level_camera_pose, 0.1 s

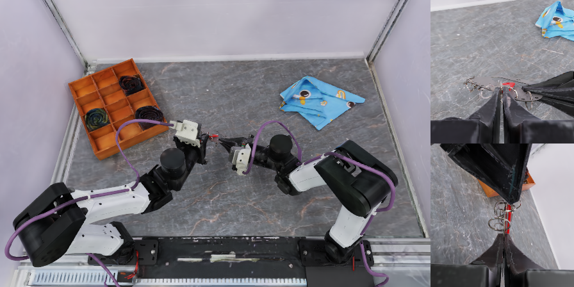R -10 816 461, -94 2 34, 23 -69 68, 2. L -60 785 462, 40 11 91, 92 -9 -39, 2. Camera 955, -3 87 49, 100 4 0
R497704365406502534523431568002 L485696365540511591592491461002

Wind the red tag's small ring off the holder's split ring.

R497704365406502534523431568000 L484697365537511592593493463000
